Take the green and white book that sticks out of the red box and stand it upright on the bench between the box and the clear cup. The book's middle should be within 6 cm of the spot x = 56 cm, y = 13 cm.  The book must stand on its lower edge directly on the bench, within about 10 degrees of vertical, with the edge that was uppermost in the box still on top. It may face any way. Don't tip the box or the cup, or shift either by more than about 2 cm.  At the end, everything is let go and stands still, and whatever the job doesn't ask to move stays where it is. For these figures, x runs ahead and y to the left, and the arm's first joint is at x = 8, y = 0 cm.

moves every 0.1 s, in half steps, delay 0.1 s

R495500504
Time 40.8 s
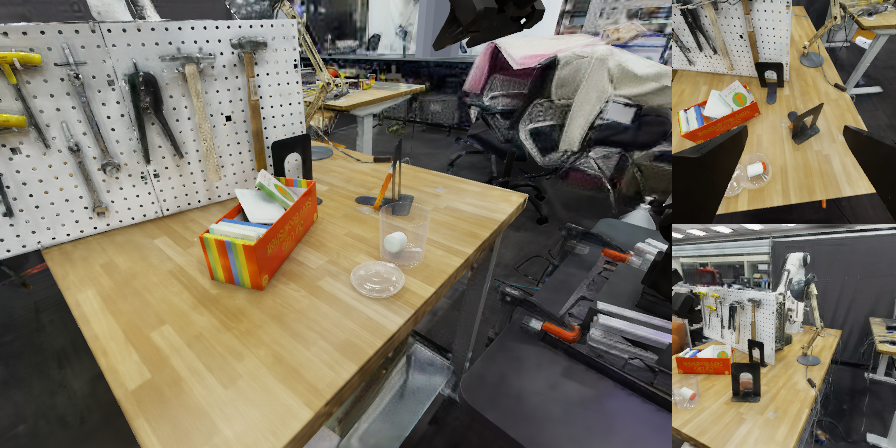C530 R545509398448562559576501565086

R482502510
R464504519497500499500
R444508528497500497500
R426514537496502495500
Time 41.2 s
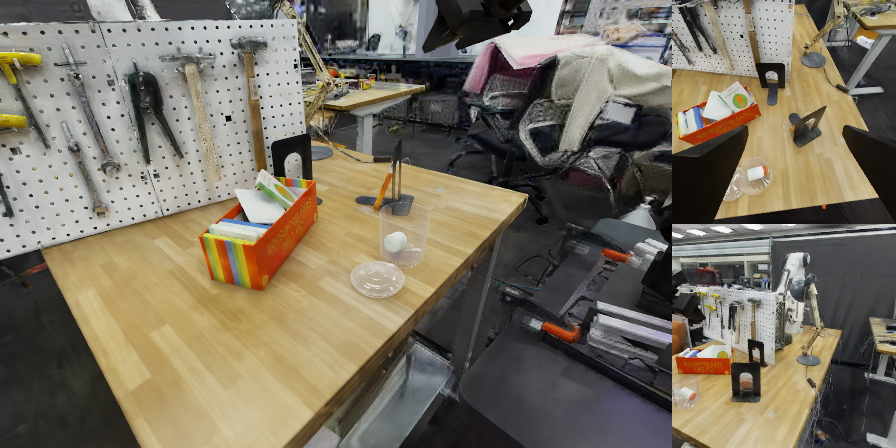C530 R539510401449563558575501566086

R406522540496502495500
R391532539496502495500
R379544536498502494500
R370560529498502494500
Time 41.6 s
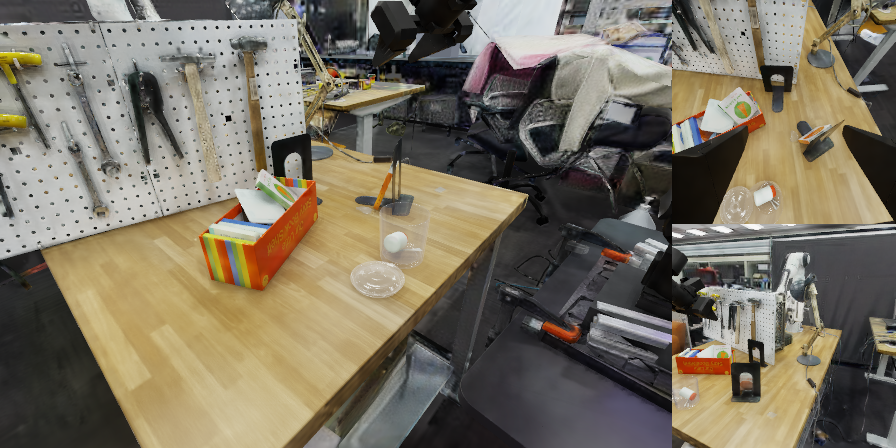C530 R518517409452567557576499565086

R364572518498502494500
R363584508500500494500
R368592498500500494500
R375596487500502494500
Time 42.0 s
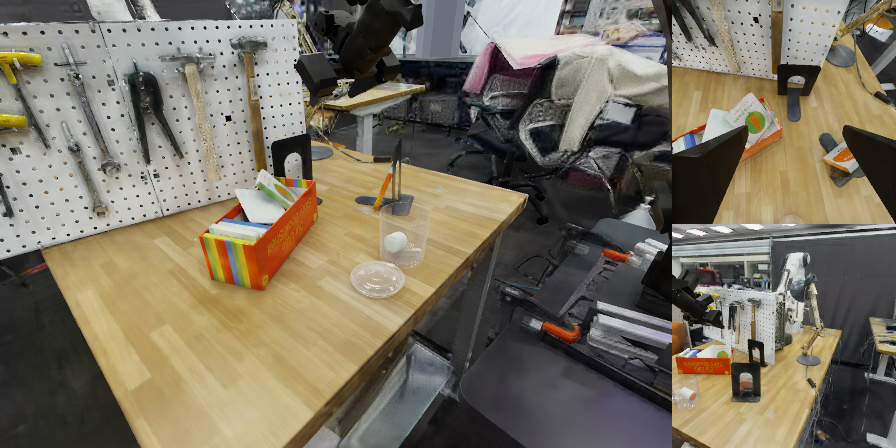C530 R491535411456570557576495565086

R386598477502502495500
R401596471
R419588469503500497500
R437572471
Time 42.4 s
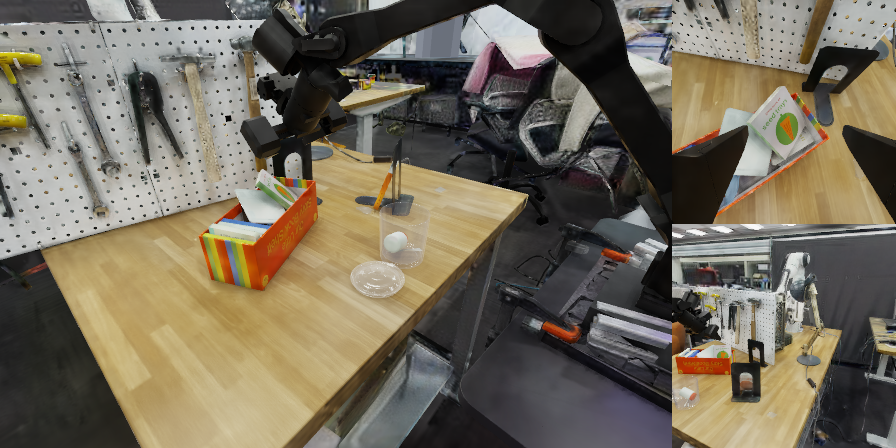C530 R471555405459570558576491564086

R455554475
R474530486
R488510496
R498500501
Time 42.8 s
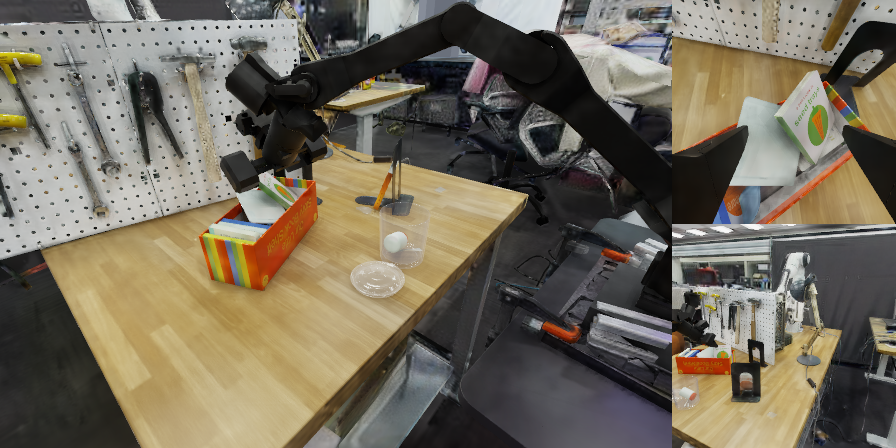C530 R465563402459570558576490564086

hold
hold
hold
hold
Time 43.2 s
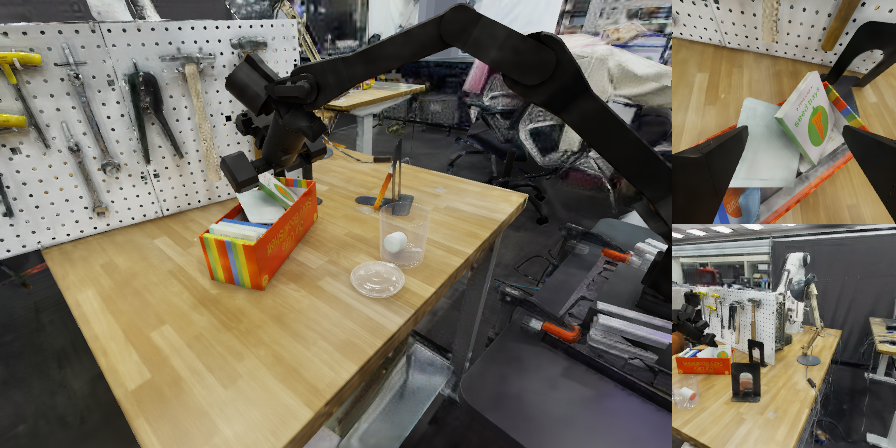C530 R465563402459570558576490564086

R499502509501500496479
R500506519502500493479
R495512523501500496491
R492520520502500499509
R487520517
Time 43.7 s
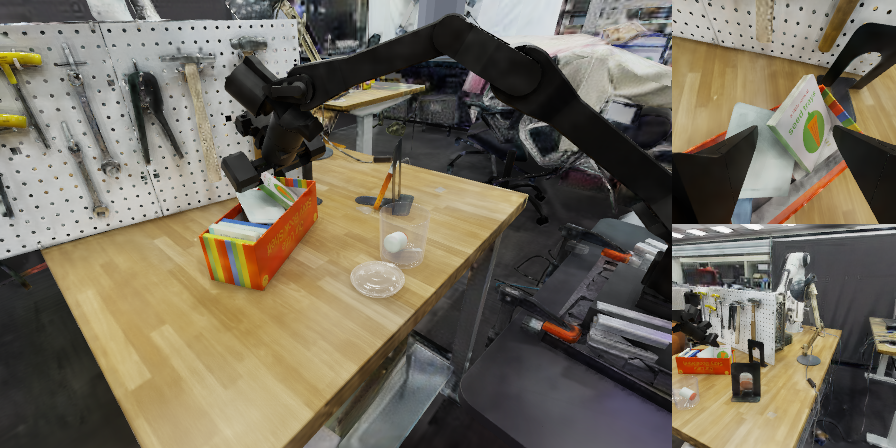C530 R465564406462571559576488564067

R487522517
R490514514
R495510510
R496506506
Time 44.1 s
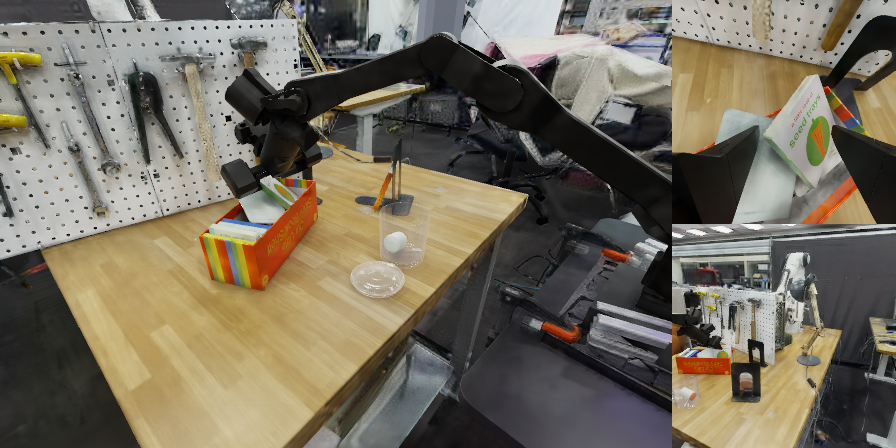C530 R463568409461570560576488564065

R500506506499502498500
R508504510
R515498505491512505494
R521492499484522510494
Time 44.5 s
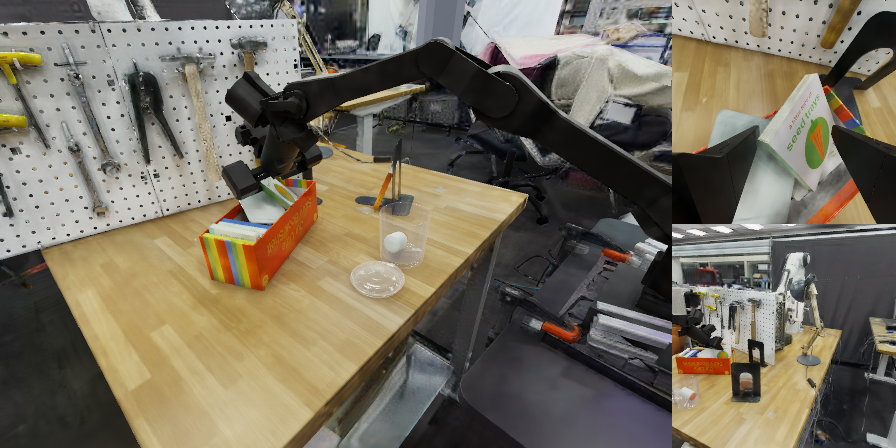C530 R464569410463571559578488562061

R522488496481526513491
R522492496481526513494
R513496500488516508500
R513498500487512507495
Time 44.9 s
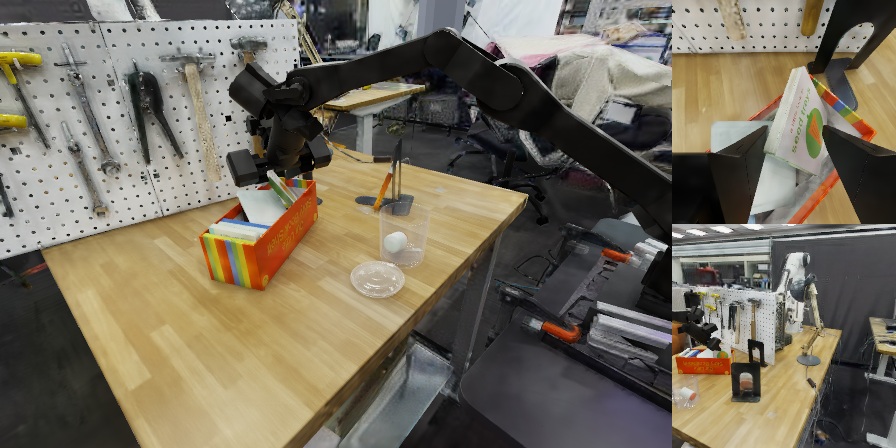C530 R467567409467575557588503547053

R516496497484512508491
R516494497484514508500
R515496499486512507493
R512500498485506505491
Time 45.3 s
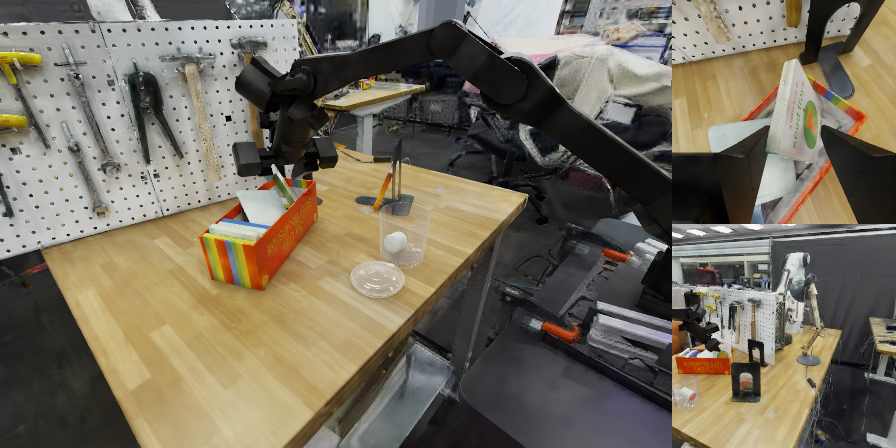C530 R470566409468579553591511539036

R513500500485504505500
R513498502489504504500
R511500500488502502492
R509500501488500502492
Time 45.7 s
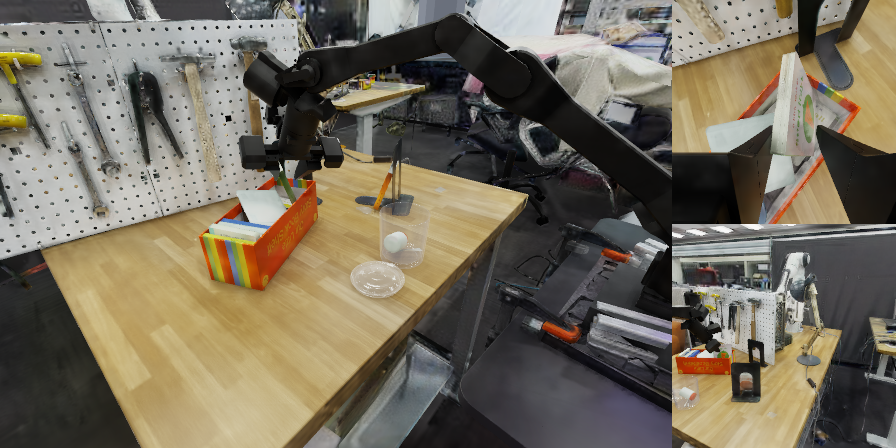C530 R472566409467582547592516536029

R508498504489500504500
R508502504489500504500
R507500502492500503500
R504502501492498503493
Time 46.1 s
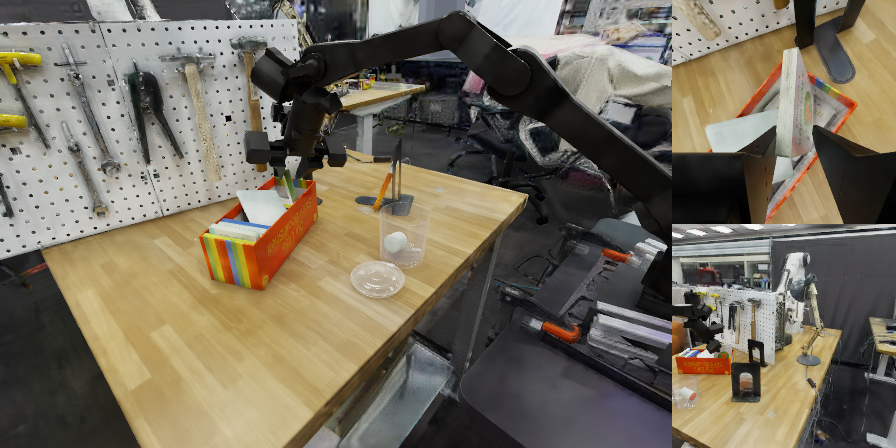C530 R474566409466585540592521534030

R506502504491496503493
R506502506491494503500
R508504504491496503500
R506504504492492503493
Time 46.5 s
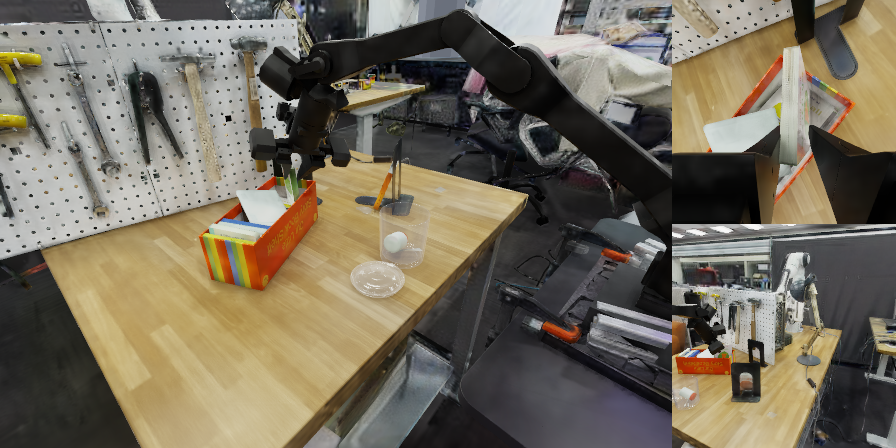C530 R475566410463586534590525535023

R501506504492488503493
R502504506492486503500
R501502504494492502485
R501500502498498501484
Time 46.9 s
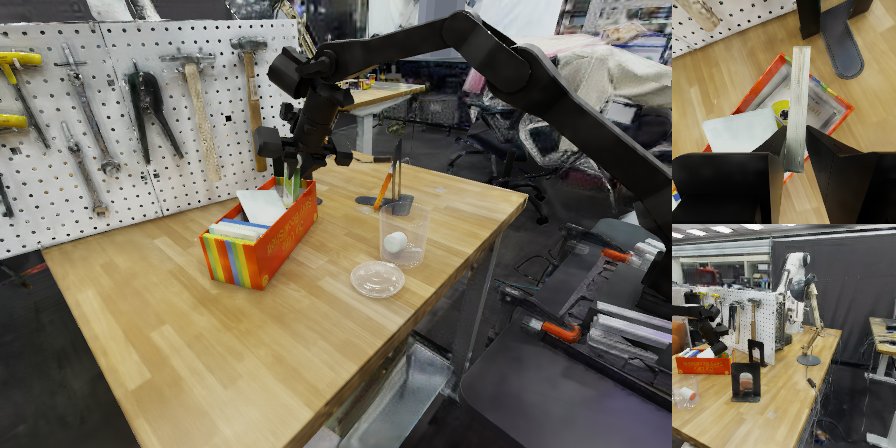C530 R476566411459587527587529540009

R499500498500500500491
R499500498500500500491
R500502500500500500491
hold
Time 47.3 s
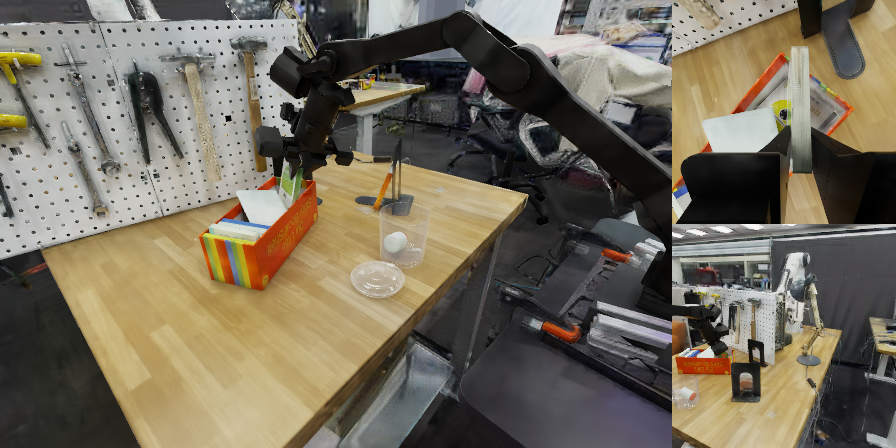C530 R476566411459587527587529540009

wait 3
R499488498
R501476497501500502491
R504456499504500505491
R504438499505500507491
R512424492510502503491
R519420483514504497491
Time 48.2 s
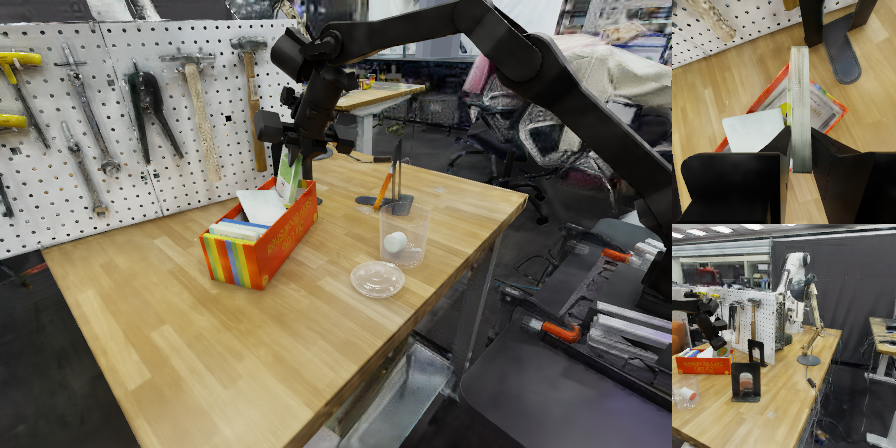C530 R477556410457585530586530541009

R534426471513504489491
R547434466511504483491
R557442463508506480491
R558446460508506480491
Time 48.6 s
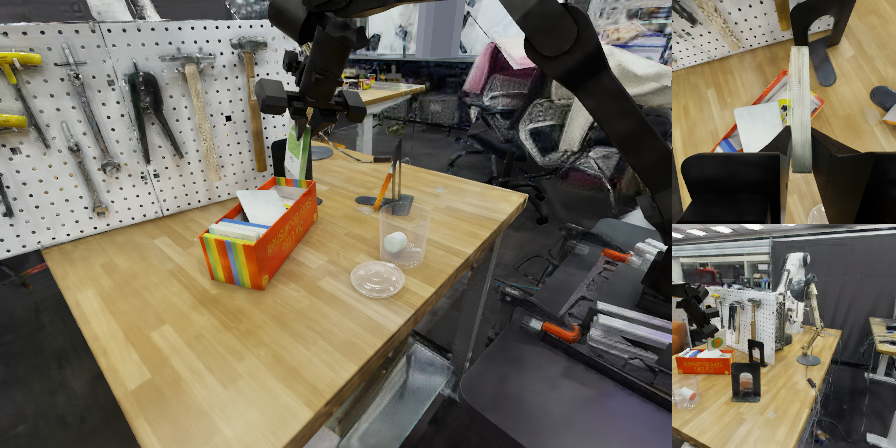C530 R485542404466586538590517541009

R557446459509506482491
R558448460509506482491
R558448460510506481491
R558448460510506481491
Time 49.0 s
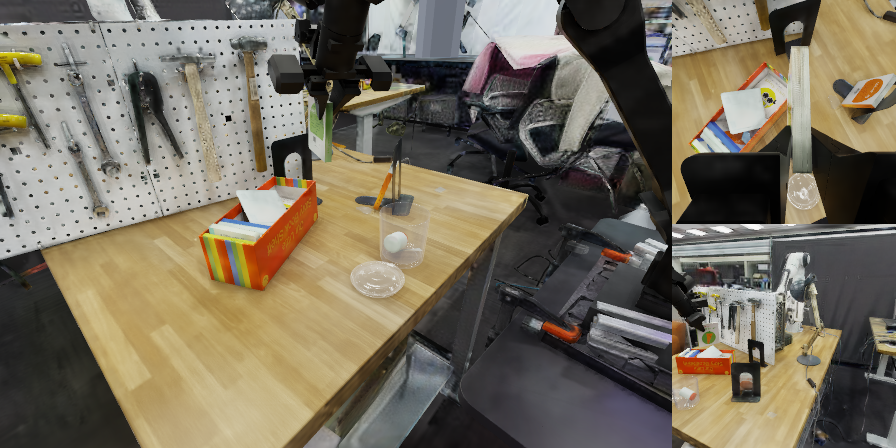C530 R496531396479587544592503538009

R534466477507504491491
R511486494
hold
hold
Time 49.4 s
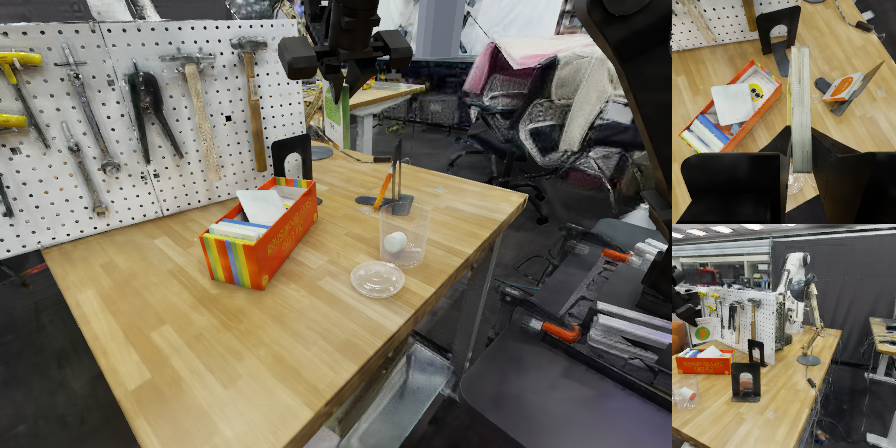C530 R500527393483586548593498536009

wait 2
R497506503
R490528508
R483556517
R477584525
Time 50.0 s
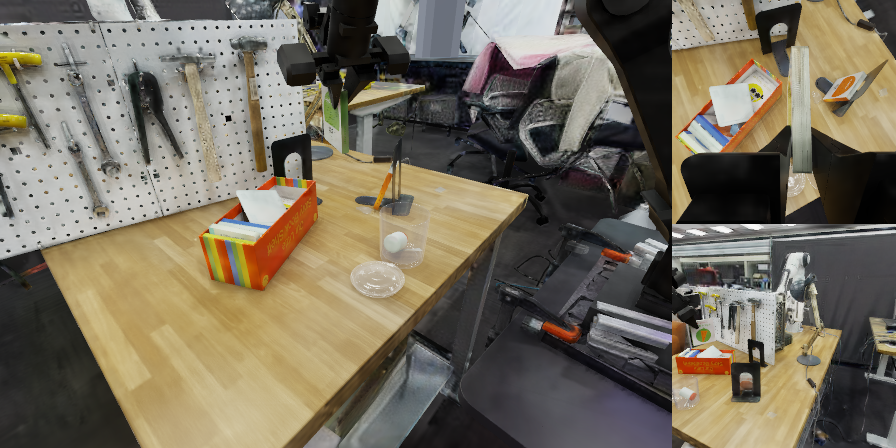C530 R499532394483586548593498536009

R478600527500502500491
R486618526
R493624522498504501491
R504624518
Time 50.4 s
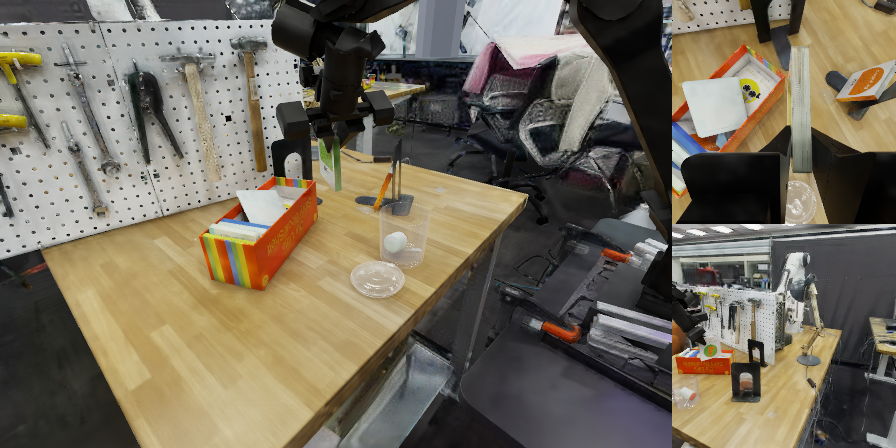C530 R496555399484587547594498535009

R511612513
R515596507500502500491
R516572503
R513542502
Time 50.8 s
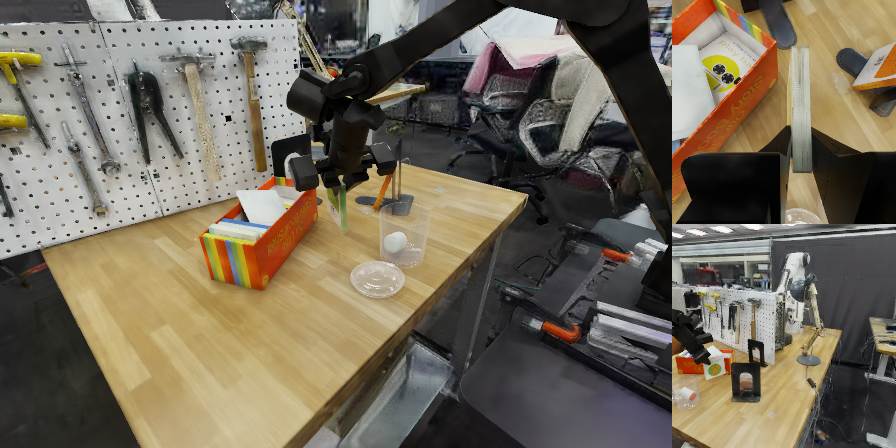C530 R499573400485587547594498533009

R504516501
hold
hold
hold
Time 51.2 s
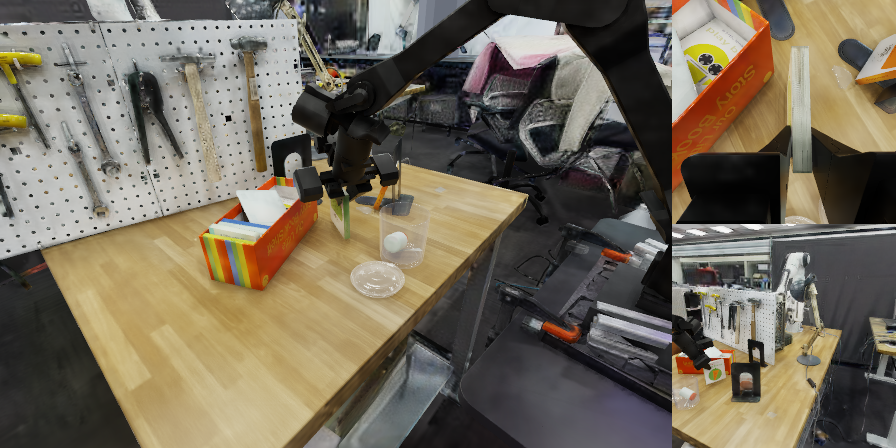C530 R500576400485587547594498533009

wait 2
R500504500
R501508502
R502510499
R502510499
R500510500
R500510500
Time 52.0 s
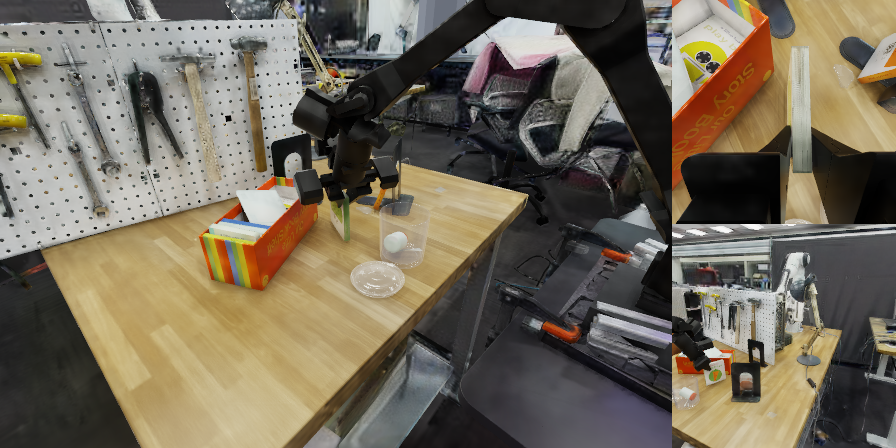C530 R500578400485587547594499533009

R502510499
R502510499
R500500500
hold
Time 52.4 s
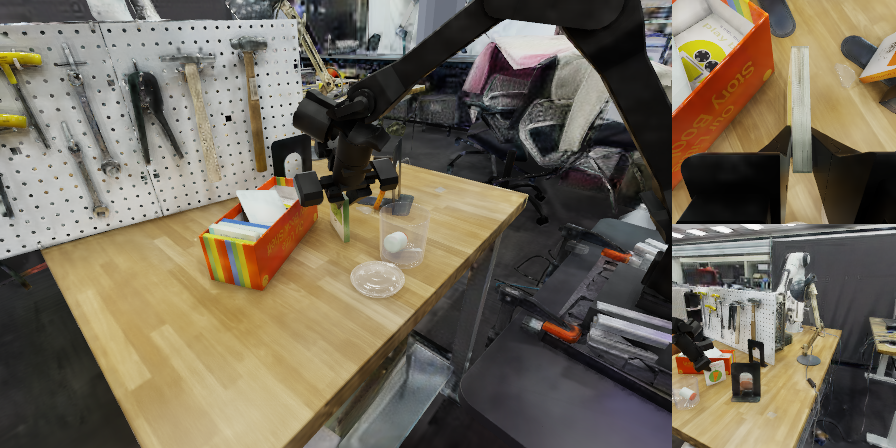C530 R500579400484587548594499533009

hold
hold
hold
R500502500500500500531
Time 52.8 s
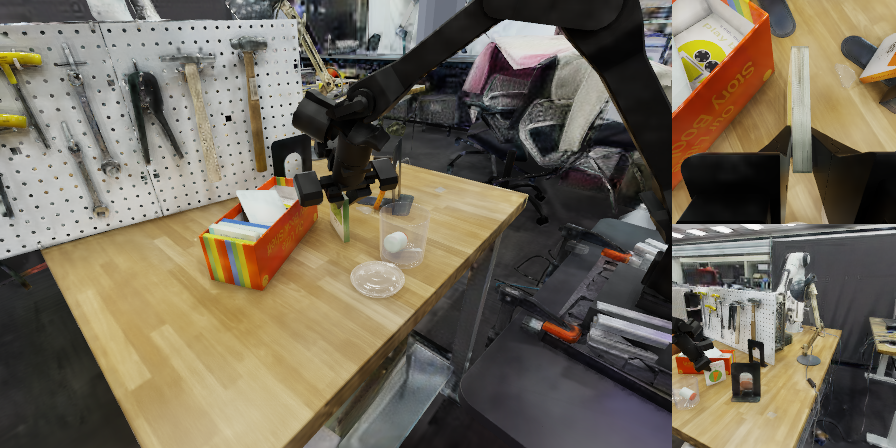C530 R500579400485587548594499533009

R500502500500500500531
R502502499500500500526
hold
hold
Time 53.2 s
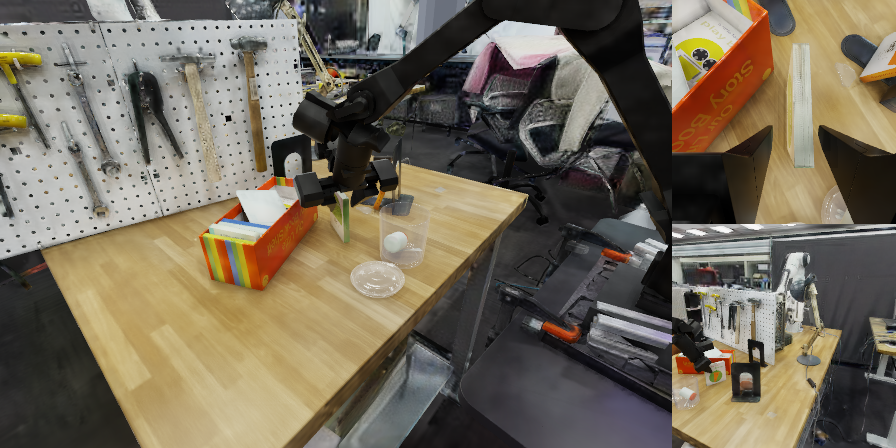C530 R500579400485587547594498533040

hold
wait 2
R499486498
R501470496
R501444491
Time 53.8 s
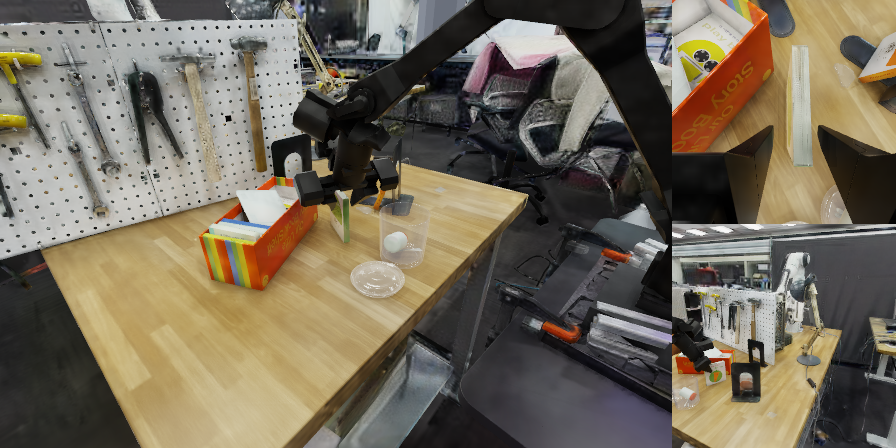C530 R500576400485587547594498533040

R504426486
R504422488
R504430488
R502460493
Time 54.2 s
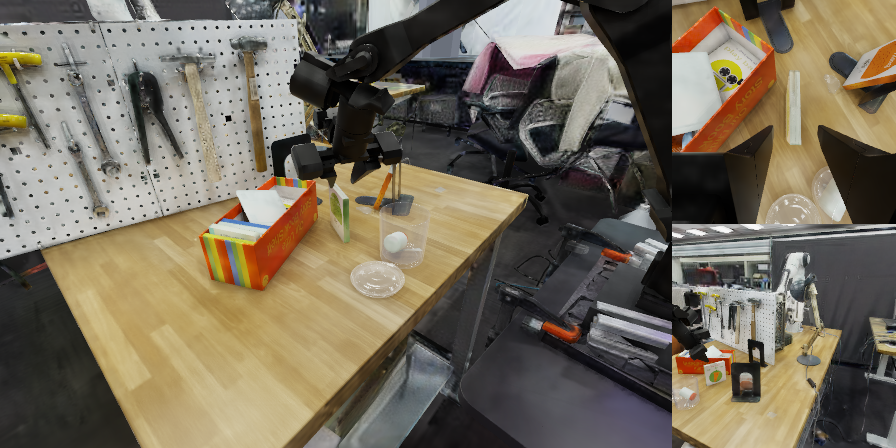C530 R500564398484587548594499533040

R501488497
hold
hold
hold
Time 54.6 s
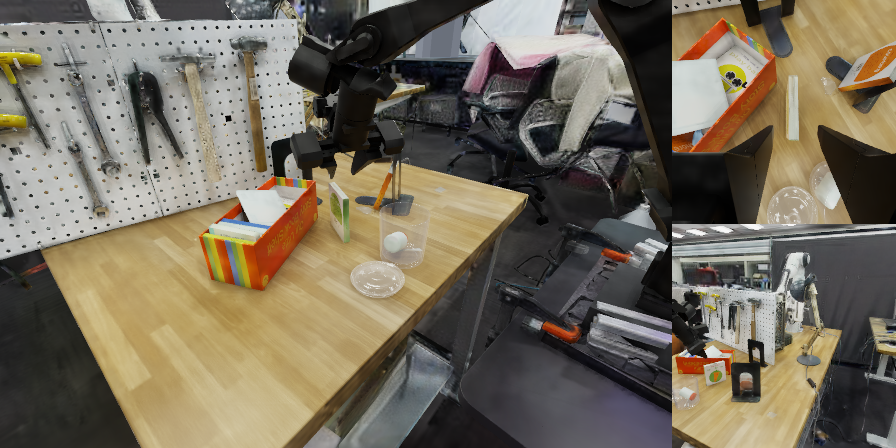C530 R501560397484587548594499533040

hold
hold
hold
hold
